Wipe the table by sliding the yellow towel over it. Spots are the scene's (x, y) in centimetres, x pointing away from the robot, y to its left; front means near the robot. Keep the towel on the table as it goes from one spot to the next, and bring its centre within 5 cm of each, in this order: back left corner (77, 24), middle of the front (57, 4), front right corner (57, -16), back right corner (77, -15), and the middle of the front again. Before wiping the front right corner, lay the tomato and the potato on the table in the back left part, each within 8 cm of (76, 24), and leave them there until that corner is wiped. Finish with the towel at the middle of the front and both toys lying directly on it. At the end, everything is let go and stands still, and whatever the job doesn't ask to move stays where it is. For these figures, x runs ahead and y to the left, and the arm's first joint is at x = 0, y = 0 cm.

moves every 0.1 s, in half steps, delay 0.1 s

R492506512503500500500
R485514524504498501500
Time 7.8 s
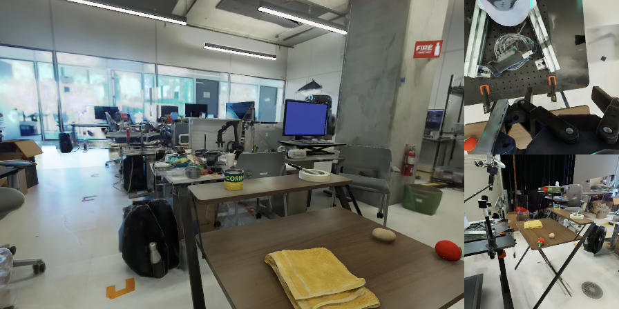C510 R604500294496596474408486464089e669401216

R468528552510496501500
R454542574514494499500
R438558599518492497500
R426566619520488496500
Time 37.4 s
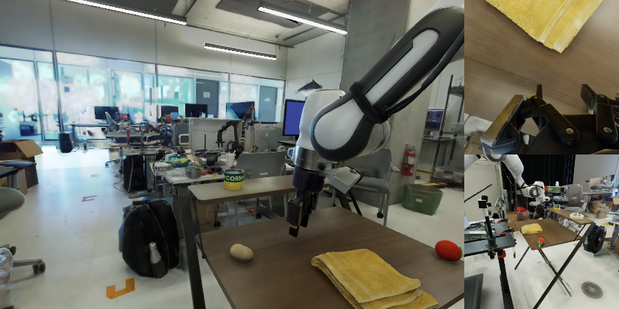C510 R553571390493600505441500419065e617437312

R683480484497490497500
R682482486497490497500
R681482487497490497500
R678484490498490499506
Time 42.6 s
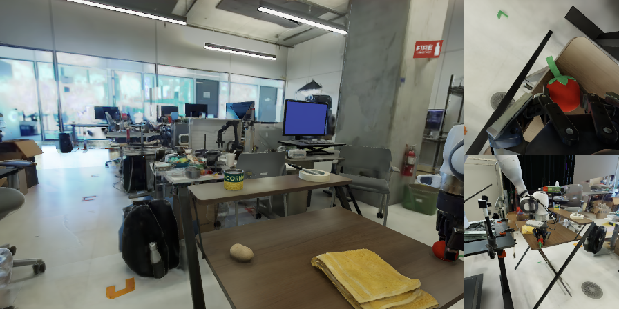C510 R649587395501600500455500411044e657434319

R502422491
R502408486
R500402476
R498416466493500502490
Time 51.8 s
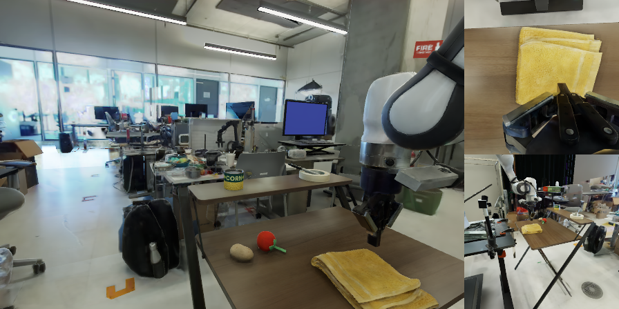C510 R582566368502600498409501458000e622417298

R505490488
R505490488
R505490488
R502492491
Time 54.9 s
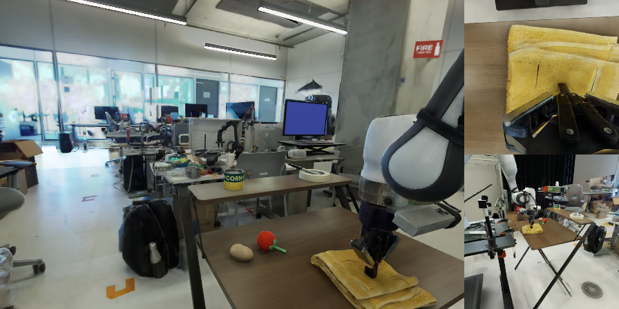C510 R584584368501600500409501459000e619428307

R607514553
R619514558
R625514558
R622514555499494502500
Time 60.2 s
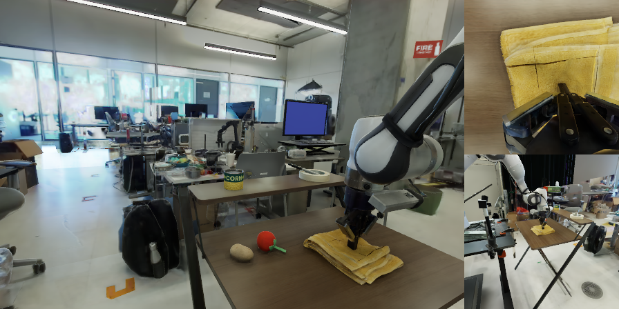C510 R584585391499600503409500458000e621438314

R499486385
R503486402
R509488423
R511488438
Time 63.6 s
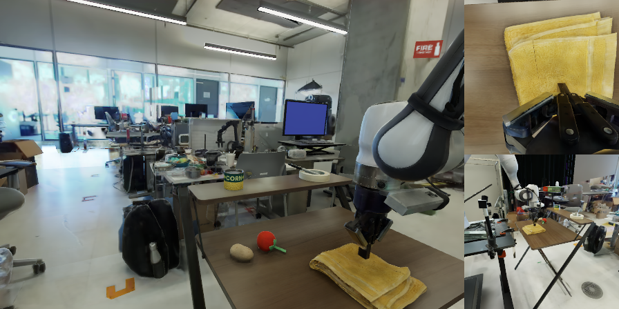C510 R581575376500600502409500458003e619426306

R408452521503488503524
R382478530503486503515
R361496541505484504530
R351508553505484504522
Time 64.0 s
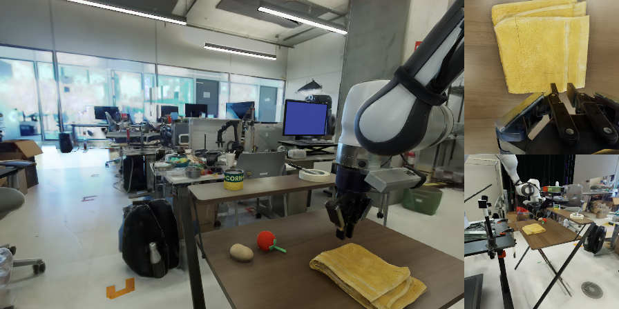C510 R565567380497600505412499452029e616426304

R350516560506484502530
R353520566506484502521
R368520563506486502524
R383518562507486501515
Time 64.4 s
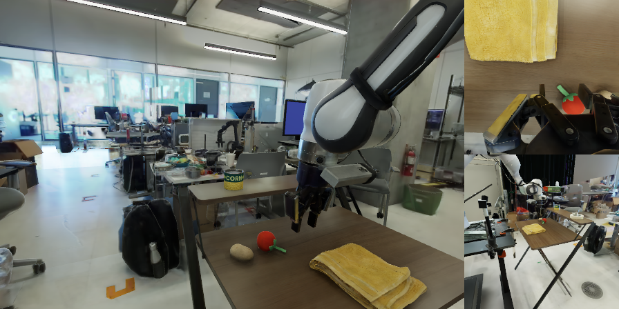C510 R543567386493599507417498445060e608435305

R408516555506488500516
R427514548506490500511
R450510539504492498506
R468508531503494497500
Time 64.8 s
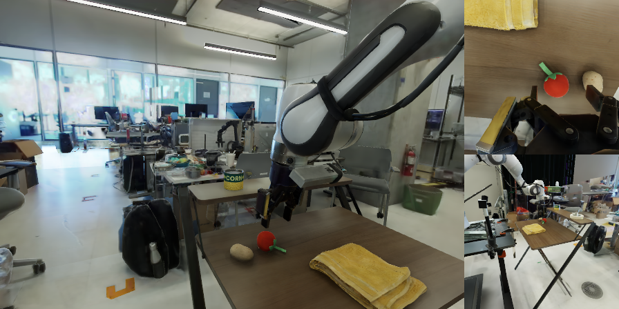C510 R530569392491599510419498441076e603445307

R486506522
R496504517
R502504513
R505502510
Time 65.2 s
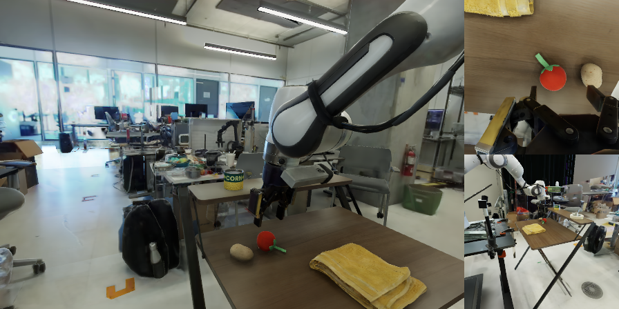C510 R527569394491599510419498441078e602449308

R505502507
R505502507
R505500507
R503502505
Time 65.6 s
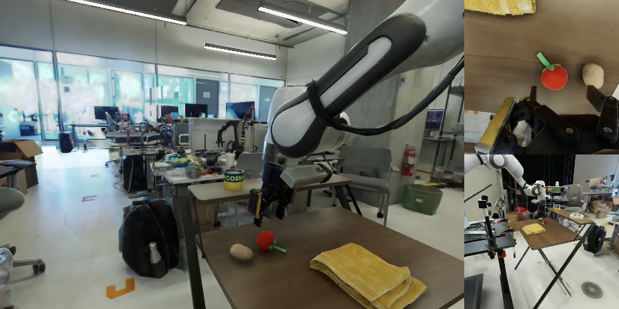C510 R527569394492599510420500440078e602450308

hold
hold
hold
hold
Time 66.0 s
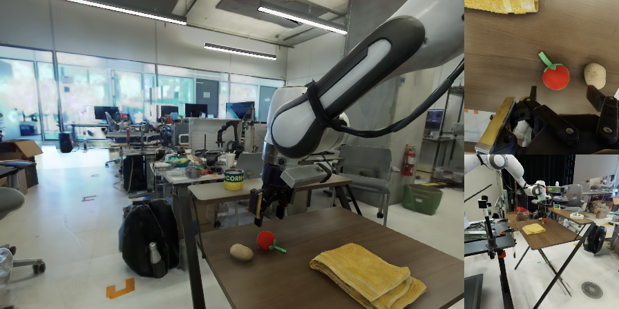C510 R528570395492599510420500439078e602450309

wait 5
R499516502
R499534504
R495560509
R494580513
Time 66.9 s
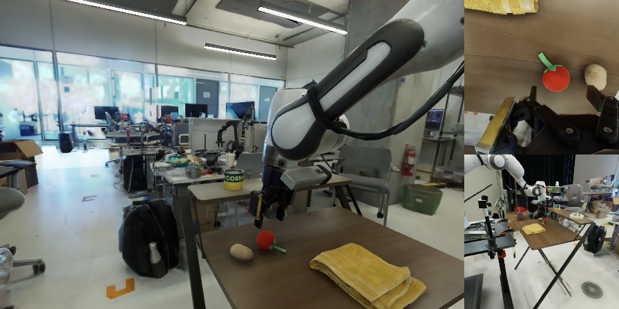C510 R528572394493599509420500440078e602453309

R491586516
R489584519
R487568521
R484550521
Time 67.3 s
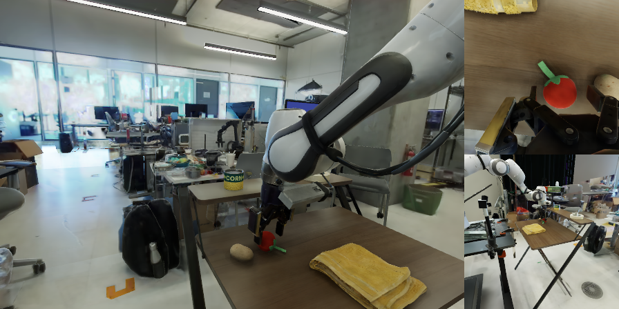C510 R528585394494599508420500440078e601462311

R486528519
R488512516
R491502513505500504460
R492498512503498503460
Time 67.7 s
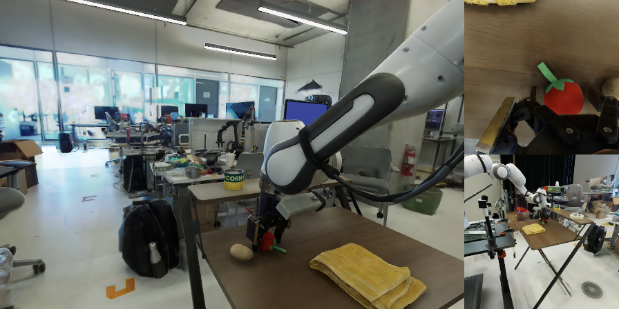C510 R527588396493599508420499440075e600467311

R495500509503498503460
R495502506503498503460
R496502505502498501460
R496504505502498501460
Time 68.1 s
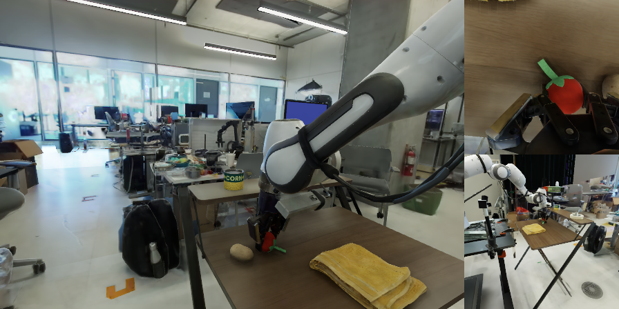C510 R527588396493599509420499440044e600467311

R499488502502498501460
R501470498502500501460
R505444494502500501460
R510418488
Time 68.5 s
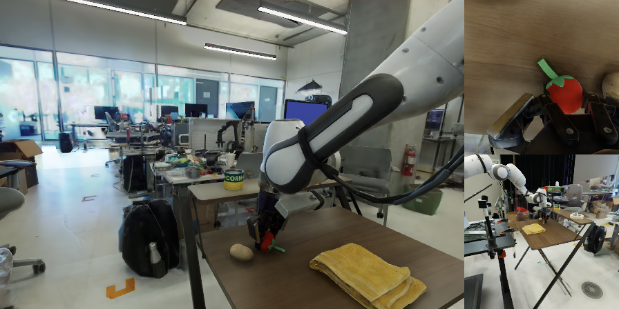C510 R526587398491599510420499440044e600466311

R517410480
R522410471
R525426468
R527444465495500496490
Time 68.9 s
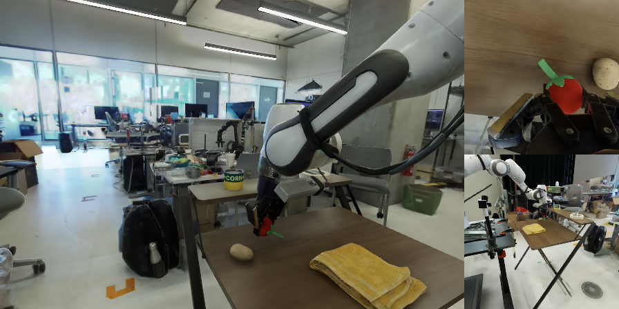C510 R525575399490599512420499439044e601459310

R527464468495500496490
R526478470495500496490
R524486473495502496490
R521488476
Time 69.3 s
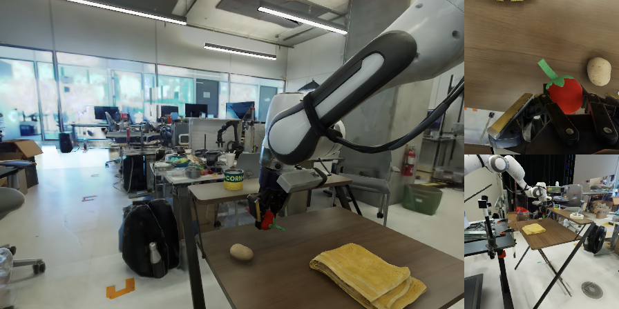C510 R526572397491599511421500439044e602454310

R518488479
R517486480
R517488480
R516496482
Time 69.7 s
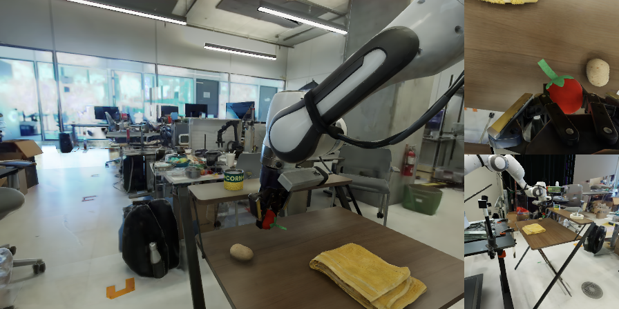C510 R526570397491599511421500439044e602453309

R514504483
R510510488
R505510494
R498508499
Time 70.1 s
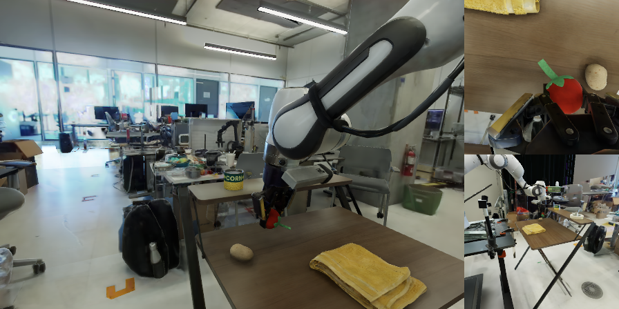C510 R529570394492599510420500440044e603450309

R495504503
R493500505
R493500505
R493500505
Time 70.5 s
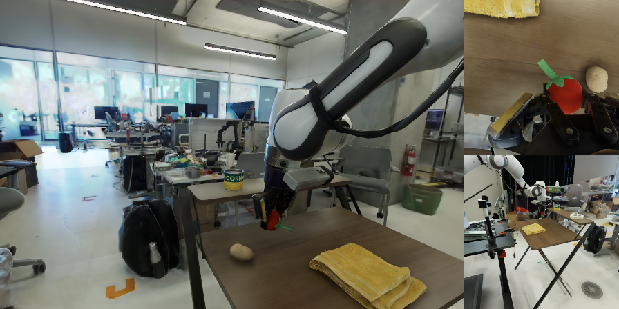C510 R529571394492599509420500440044e603450309

R493500505
R493500505
R493502505
R495502503
R496502505
R497504503
R497504503
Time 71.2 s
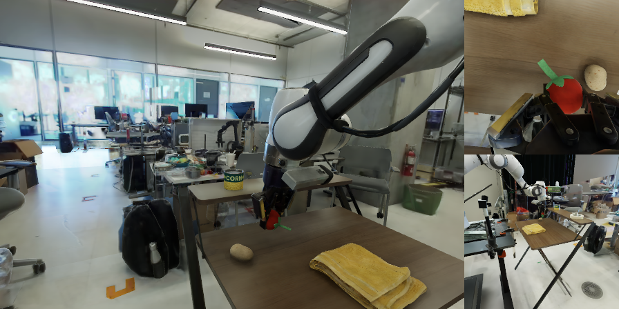C510 R528570394492599510420500440044e602450309

R499506502
R499506502
R499504502
hold
hold
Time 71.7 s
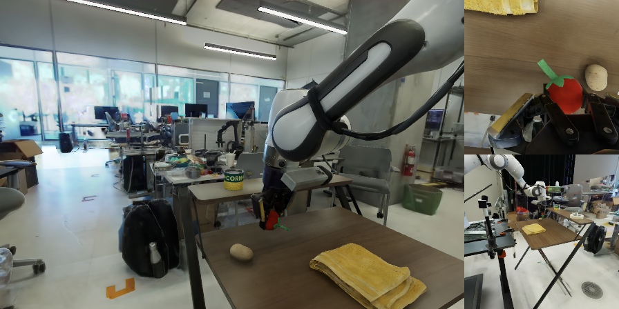C510 R528571395492599510420500440044e602451309

hold
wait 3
R518500492
R533498486497500497490
R569498472
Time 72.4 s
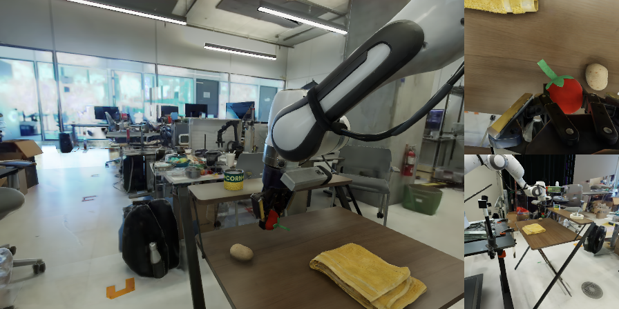C510 R528571395492599510420500440044e603450309

R599494459494500498490
R636486443493500496490
R661478430490500496490
R676472419490498496490
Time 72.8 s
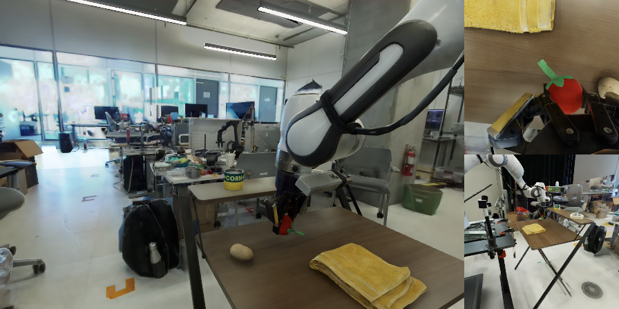C510 R542574393495600508419501442044e607444309

R679468409490498496490
R679468404490498496490
R676468398490498496490
R662472402491496495490
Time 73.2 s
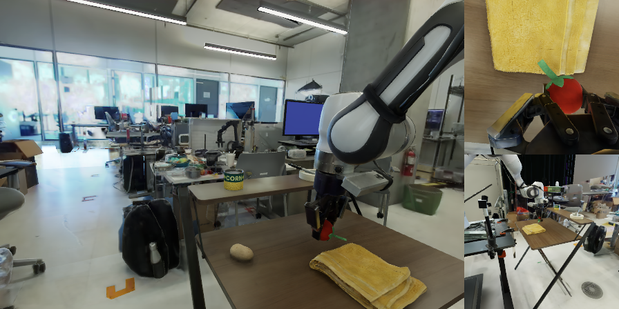C510 R568573385499600504417501444044e616432308

R646476407493496496490
R618488419494496498490
R593500430
R557518446499494502490
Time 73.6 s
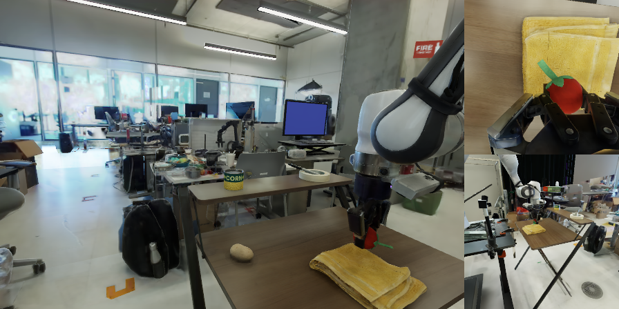C510 R587573377502600500417501445044e622424306

R533534459500494503490
R515534468500494503490
R507536477500494503490
R503532481500494503490
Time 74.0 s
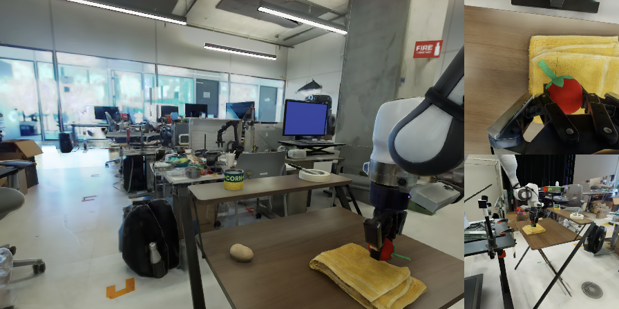C510 R591577373502600499417501445044e623424306

R502530486500494503490
R502518489500494503490
R499510492502494504490
R500502494502494504525
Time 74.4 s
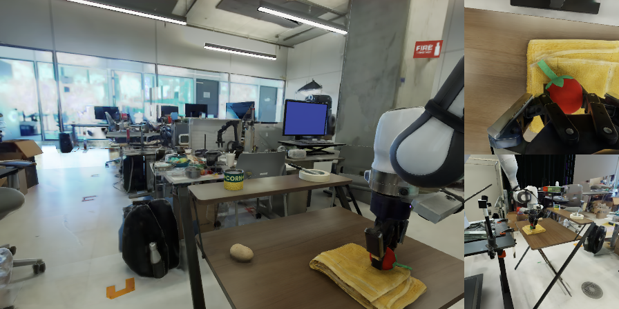C510 R591581372502600499417501445044e623426308

R500500494500494503525
R501500493500494503525
R499500492500494503518
R499500492500496503509
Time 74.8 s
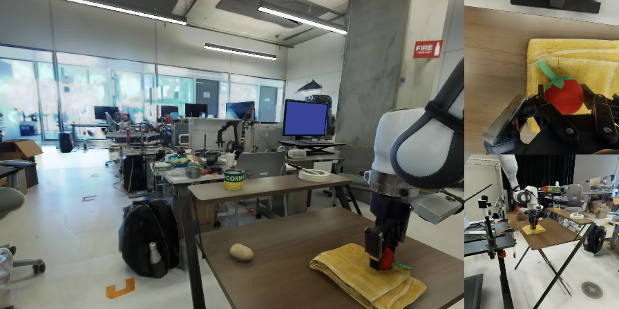C510 R591581373501600500417501444067e623426308

R498500490
R498500490
R499498492
R501496496
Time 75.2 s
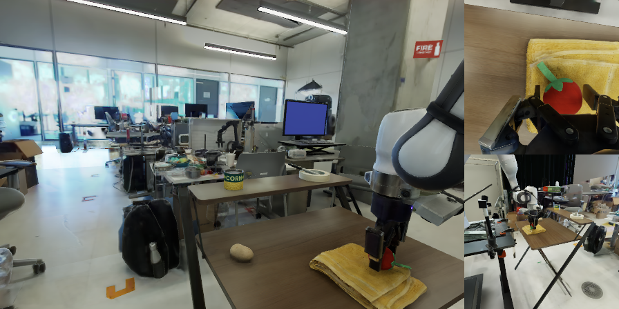C510 R591582372500600500418500443068e624426308

R501496498
R501494498
R501494498
R501494498
R501494498
R501496498
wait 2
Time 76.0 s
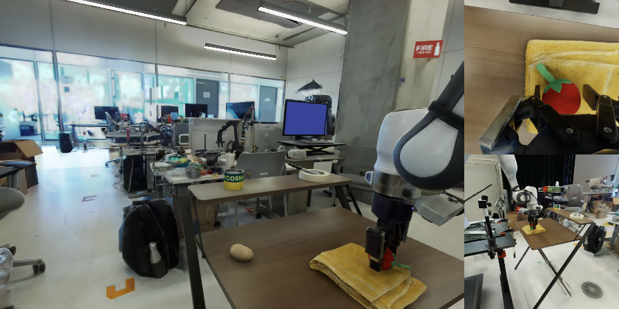C510 R591581371500600500418500443068e624426308

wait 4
R502476501
R502450501
R490424502
R480408499
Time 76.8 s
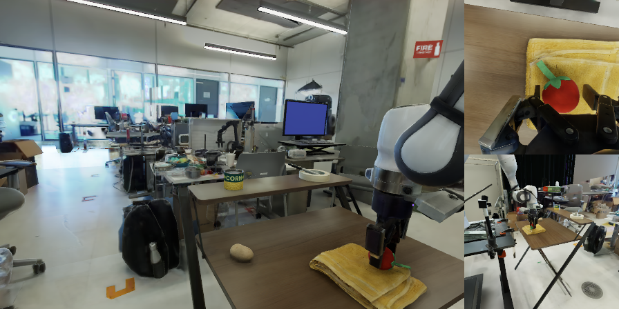C510 R591577373500600501418500442068e624423306

R448422500500496500500
R418444500502492501500
R377476502502490501500
R346500510502488501500
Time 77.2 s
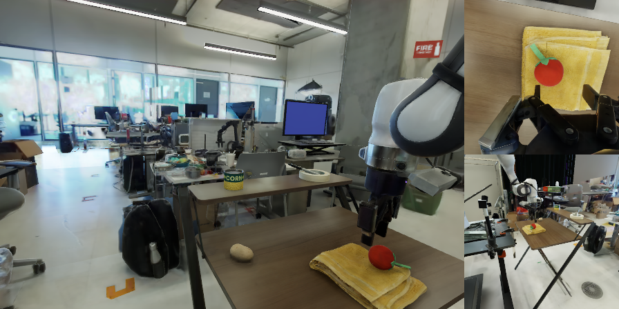C510 R581566373497600503421500439068e624419302

R323514521503488503500
R311524532503488503500
R310532539504488501500
R310538542504486501500
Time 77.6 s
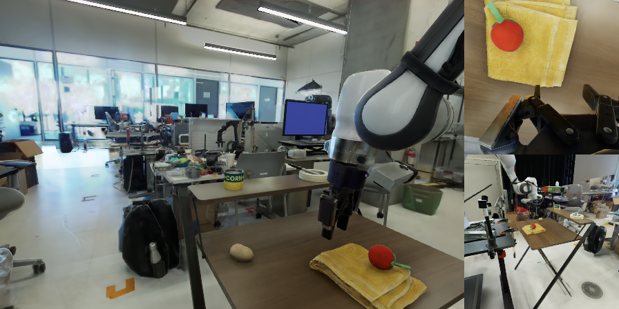C510 R555564374494600506426499433068e616424301

R313538545504488501500
R315538543504488501500
R334536542504490501500
R348536538504490501500
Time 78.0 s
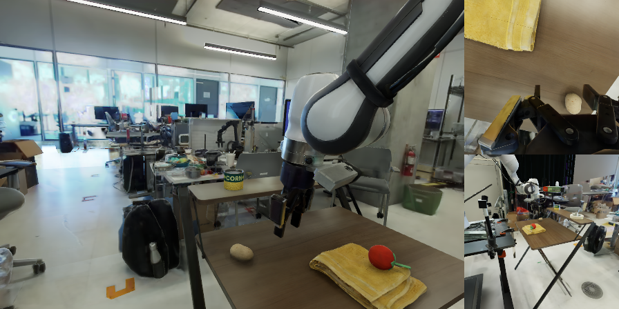C510 R530566378491599508431500427068e606435303

R381534534503494500500
R404532528503496500500
R432528523
R450526518
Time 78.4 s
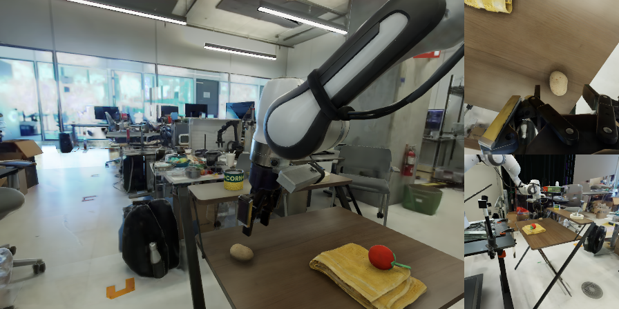C510 R515567381489599510434500425068e600445304

R465522512
R475520507
R482518503
R484518500
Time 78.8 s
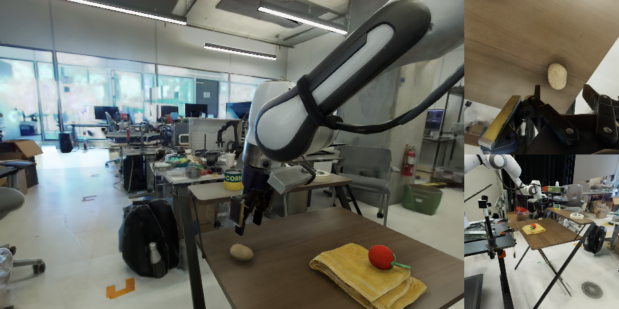C510 R513568383488599511434500424068e598449304

R487516497
R486514498
R487506502
R492500506
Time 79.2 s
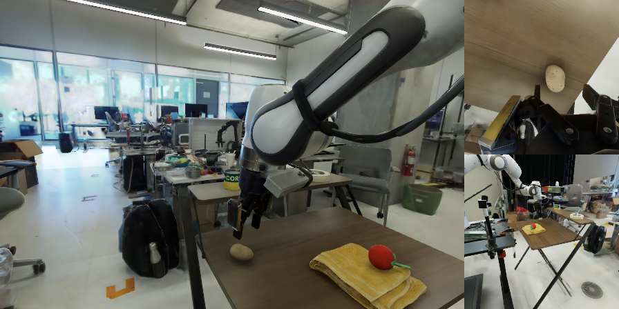C510 R511571381490599509434500425068e597452304

R499496507
R502494507
R505496504
R503498500
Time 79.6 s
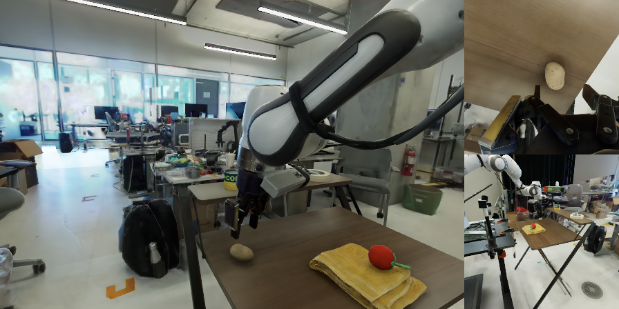C510 R511570383490599510434501425068e596453304

R503500497
R501500496
R501500496
R503500497
R503500497
R504500498
R503500497
R503500497
R503500497
R500518500
R496534505
R492560509
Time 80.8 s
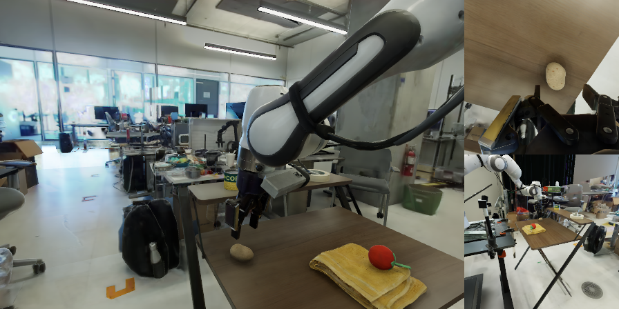C510 R511572382490599510434501425068e596455305

R487580515
R479586521
R475584523
R473568525505498504500
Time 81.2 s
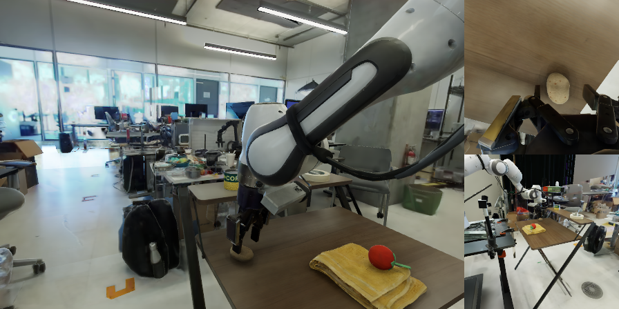C510 R512583382492599508434501425068e595462305

R473550525505498504500
R476528522505498504500
R479512521505498504500
R484504518503498503460
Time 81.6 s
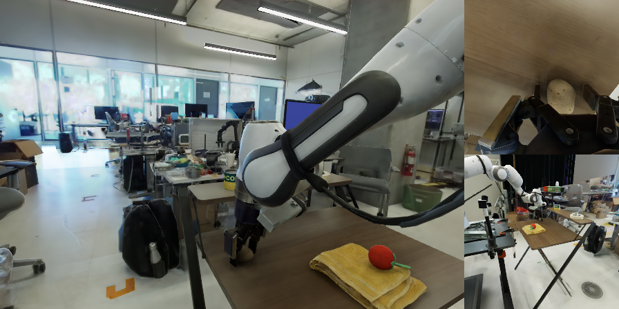C510 R510589383491599509434501425068e594469306

R487500515503498503460
R490500512503498503460
R491500511502498501460
R495504509502498501460
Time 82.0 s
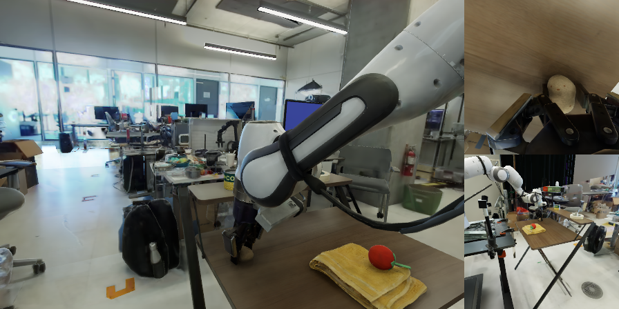C510 R509588384490599510434501425037e594471306

R496506507502498501463
R502490501499498502470
R505474497499498502470
R509448492499500502470
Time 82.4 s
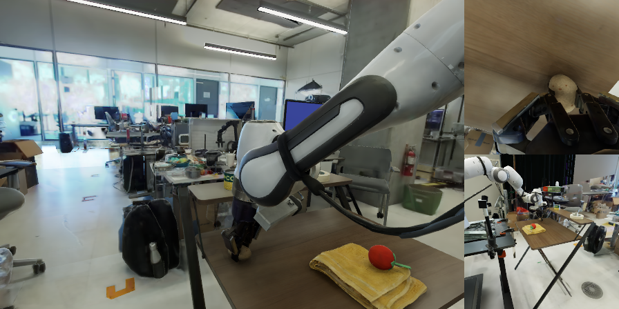C510 R508588385490599511434502425031e594471306

R513422488
R517408483
R522406477
R528422474
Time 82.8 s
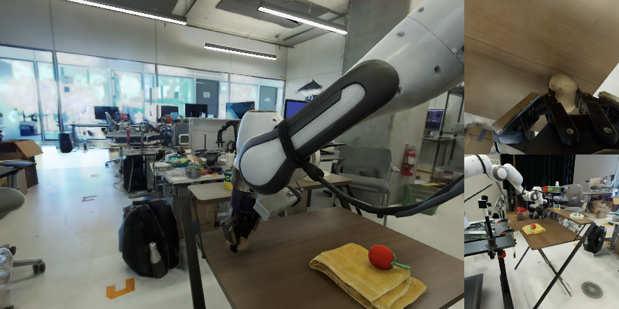C510 R507579386489599512435502424030e594466305

R531438471
R529460472
R528474474
R524482476
